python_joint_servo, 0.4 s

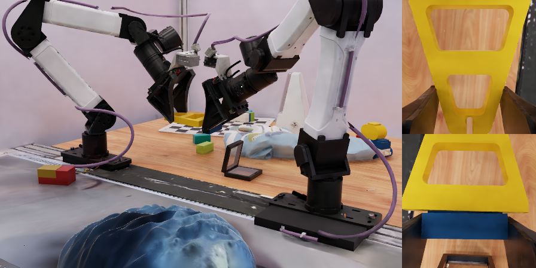R joints 57 79 42 -1 -32 -23, 135 33 122, -8 84 -53, 100 9 0, 63. L joints -35 51 39 -47 31 42, 126 134 132, 6 -68 -73, -100 -8 -1, 53. Camera -823 -605 365, 80 56 -23, 58 -82 0
right.servo_j([0.987, 1.373, 0.742, -0.026, -0.567, -0.396])
right.gripper.move(0.063)
left.servo_j([-0.606, 0.882, 0.689, -0.825, 0.546, 0.725])
left.gripper.move(0.053)

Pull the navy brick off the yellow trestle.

right.servo_j([0.841, 1.210, 0.649, -0.215, -0.653, -0.529])
right.gripper.move(0.022)
left.servo_j([-0.605, 0.878, 0.647, -0.811, 0.527, 0.723])
left.gripper.move(0.013)
